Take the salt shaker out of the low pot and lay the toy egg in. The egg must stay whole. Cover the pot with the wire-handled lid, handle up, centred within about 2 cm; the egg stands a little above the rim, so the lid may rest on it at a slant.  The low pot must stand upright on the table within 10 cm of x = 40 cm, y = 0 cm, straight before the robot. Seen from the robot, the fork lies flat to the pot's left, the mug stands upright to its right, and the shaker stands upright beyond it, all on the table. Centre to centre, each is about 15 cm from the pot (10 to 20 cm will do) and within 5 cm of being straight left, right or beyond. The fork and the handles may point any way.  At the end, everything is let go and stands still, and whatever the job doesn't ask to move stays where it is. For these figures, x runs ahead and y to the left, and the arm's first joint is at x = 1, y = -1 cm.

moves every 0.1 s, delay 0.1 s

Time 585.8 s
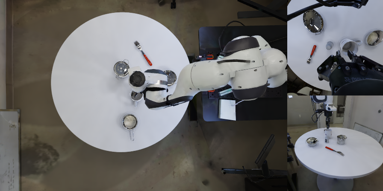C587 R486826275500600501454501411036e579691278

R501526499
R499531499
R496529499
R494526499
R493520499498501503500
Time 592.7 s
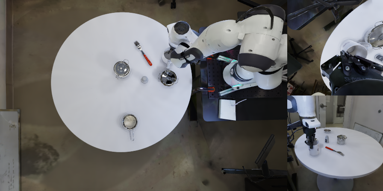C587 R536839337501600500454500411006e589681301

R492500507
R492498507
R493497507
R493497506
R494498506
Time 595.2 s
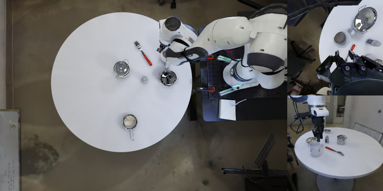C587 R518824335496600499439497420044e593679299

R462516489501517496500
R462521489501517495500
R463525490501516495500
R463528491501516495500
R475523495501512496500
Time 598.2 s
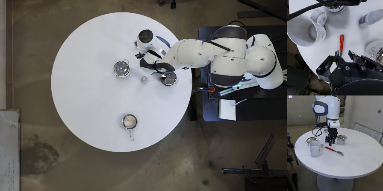C587 R495845329500600500418500443044e568699291

R501532502
R499527502
R498522501
R497515500
R497510500
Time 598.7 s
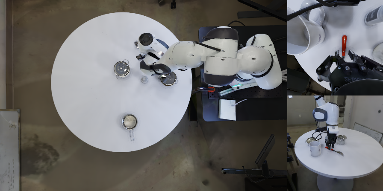C587 R496855329501600501416502445044e563704291

R497505500
R498502501
hold
hold
R499500500499498501460
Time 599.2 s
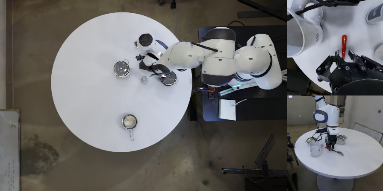C587 R495856329501600501416501446044e562706292

R500500500499498501460
R500501500500499501461
R500501500500499500471
R501501500500499500480
R501500500500500500486
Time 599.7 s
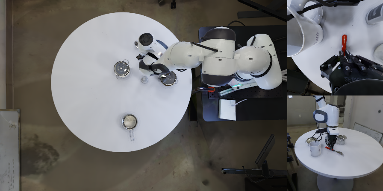C587 R495856329500600501417500444014e562706292

R501500500500500500486
R501500500500500500486
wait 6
R501488499
R501476499
R503462496500499500490
R506450492500498500490
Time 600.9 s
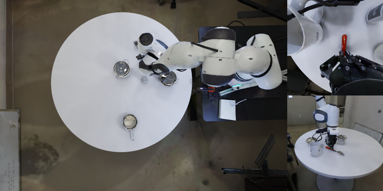C587 R494854330499600501417500444014e564704291

R514445482499495498490
R521445474499493498490
R529451466499491497490
R534458461499490497490
R538468457499488497490
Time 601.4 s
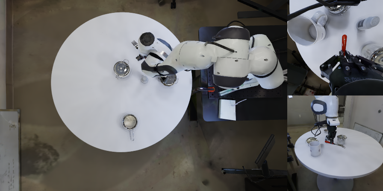C587 R495839323498600502424500435014e572695288

R539474456499487497490
R539480457499487498490
R537484458499486499490
R536486459500485500490
R536488458500483500490
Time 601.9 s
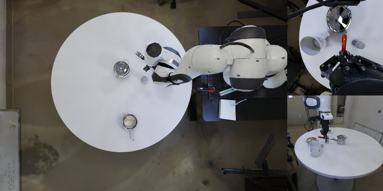C587 R506835308500600501437501423014e582687286

R529489467499487500490
R528490466499487500490
R528490466499485501490
R529490464499484501490
R531490459499483501490
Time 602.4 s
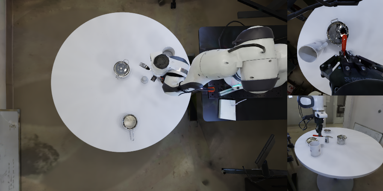C587 R515835295500600501452501412014e588683284

R532489457499483500490
R531489460499484500490
R530490461499484501490
R530490462499484501490
R531492461499484501490
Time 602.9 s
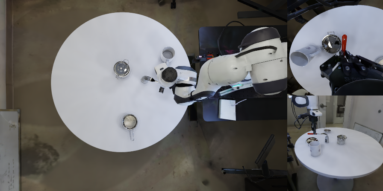C587 R524835279500600501470501404014e594680282

R531493460499483501490
R531497460499483501490
R530501461499483500490
R528508465499484500490
R526514468500486500490
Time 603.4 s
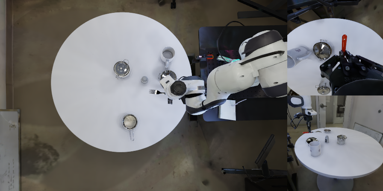C587 R534837264500600501491501400014e596680279

R521523474500489500490
R516530481500491500490
R511528489501494500490
R505528496501496500490
R500524499
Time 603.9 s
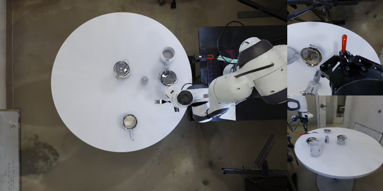C587 R542845256500600501503501400014e593683273

R497520499
R495517499
R495514498
R495512498
R496511498
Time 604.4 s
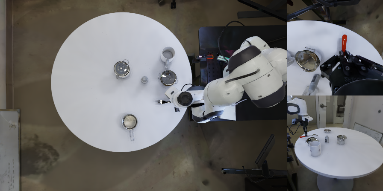C587 R542852256499600501504501400014e587688271

R496511498
R496511498
R496509498
R496506499
R496503499
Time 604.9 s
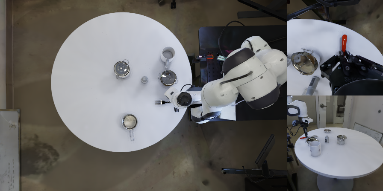C587 R542855256500600501504501400014e584690270

R496501499
R496500498
R496500498
R497500499
hold
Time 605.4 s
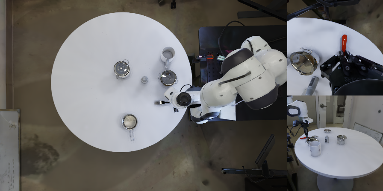C587 R541855256499600501504501400014e584691270

hold
hold
hold
hold
R501499500500499500522
R501498500500499500522
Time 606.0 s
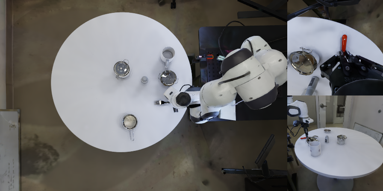C587 R541855256499600501504501400014e583691270

R501498500500500500522
R501498500500500500513
R501485500
R501472500
R501454500
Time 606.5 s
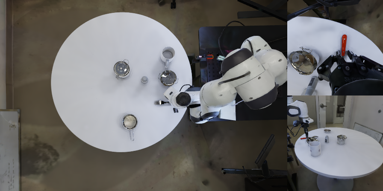C587 R540855256499600501504501400037e586689271

R503438499
R508428498
R514424498
R518429499
R520436500498502498500
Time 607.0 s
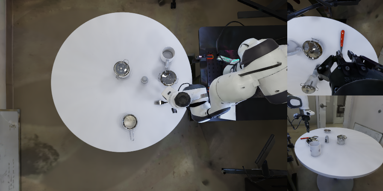C587 R536834255498600502506502400037e599679277

R520456501498503498500
R518473501498503499500
R517487501
R515495501
R513498501
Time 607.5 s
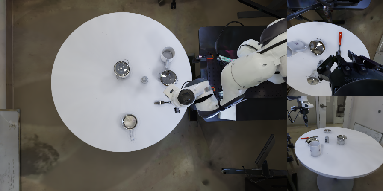C587 R538823255499600500505500400037e609673289

R511498501
R509497500
R506496500
R503496500
R501497500
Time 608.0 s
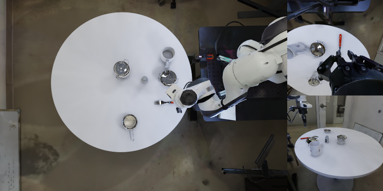C587 R541823256499600500504500400037e610673290

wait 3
R499502500
R499502500
R499502500
R499502500
R499502500
R499502500
R499502500
R499502500
R499502500
hold
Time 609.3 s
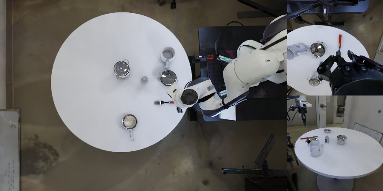C587 R541822256499600500504500400037e611673291

hold
R498500499
R498499499
R498499499
R497499499
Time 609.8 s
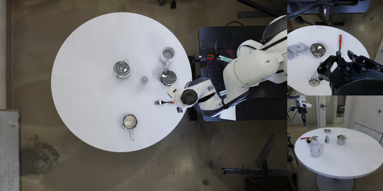C587 R541823256500600500504500400037e611673291

R497499499
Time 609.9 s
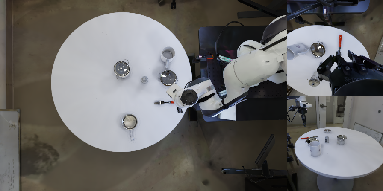C587 R541823256500600500504500400037e611673291

done
